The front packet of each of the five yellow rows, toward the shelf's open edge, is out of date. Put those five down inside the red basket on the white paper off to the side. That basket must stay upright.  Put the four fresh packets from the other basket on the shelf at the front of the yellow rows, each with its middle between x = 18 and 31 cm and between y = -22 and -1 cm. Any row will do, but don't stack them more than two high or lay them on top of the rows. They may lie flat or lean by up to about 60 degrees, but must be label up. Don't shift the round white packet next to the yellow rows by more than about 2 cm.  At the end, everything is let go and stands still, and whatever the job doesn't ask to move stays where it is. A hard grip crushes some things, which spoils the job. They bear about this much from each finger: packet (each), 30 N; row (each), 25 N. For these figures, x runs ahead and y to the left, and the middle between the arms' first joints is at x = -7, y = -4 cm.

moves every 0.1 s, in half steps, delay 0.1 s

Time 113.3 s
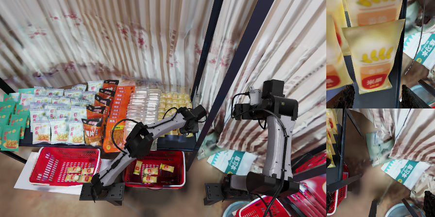C556 R594668359498589546600501502094 L543734369521595522598478499049

L499556502496502505495
L501548503496502505495
L501540503499502504494
L501540503499502504494
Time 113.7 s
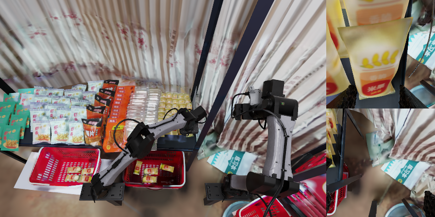C556 R594668359498589546600501502094 L543736369520596521598479499043

L501540503499502504494
L499536502499502504494
L498526499499502504494
L498512499499502502494
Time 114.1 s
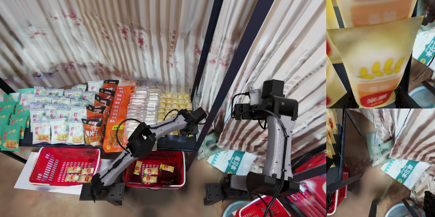C556 R594668359498589546600501502094 L543739370520596521598480499036

L498512499499500502494
L496510499499500502494
L496510499499500502494
L498510499499500502495
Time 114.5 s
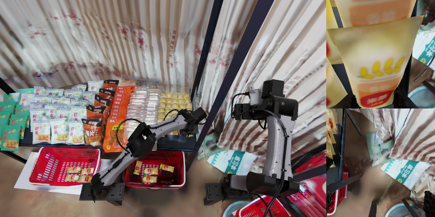C556 R594668359498589546600501502094 L543740370520596521598480499033

L496508499499500502507
L496508499
L496508499
L496510499
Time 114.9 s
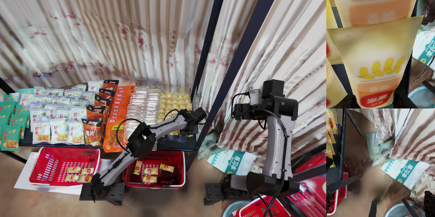C556 R594668359498589546600501502094 L543740370520596521598480498033

L496510499
L498508499
L496508499
L496508499
L496508499
L497492497
L496474492
L496448486
L496422480
L499404478
L497400478
L474406483495494502500
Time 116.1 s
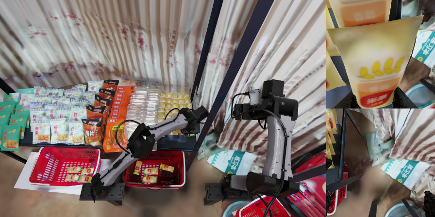C556 R594668359498589546600501502094 L546731368522595522598478496033

L452416486492492506500
L424426488484488509500
L410416492483484507500
L420410500485484501500
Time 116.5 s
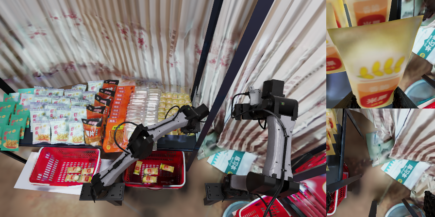C556 R594668359498589546600501502094 L540729367515597517599485499033

L412400497486482497500
L407404489482482498500
L401412481479482499500
L396418481480480497500
